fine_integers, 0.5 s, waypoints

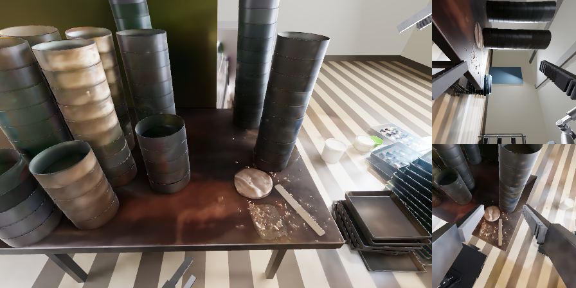R 522 -358 578, 62 28 -73, 41 -91 0, 51. L 305 44 148, 82 -57 1, 0 1 100, 92. Base. Head -4 39. Camera 135 -5 633, 78 -3 -63, -3 -100 1
52236,-35763,57824,-27279,-5895,-10757,5060,30530,4402,14847,14290,7523,7435,9200,0,0,0,-696,6790

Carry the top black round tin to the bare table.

52300,-35696,57930,-27312,-5836,-10835,4983,30465,4510,14855,14303,7518,7420,9200,2364,775,0,-678,6762
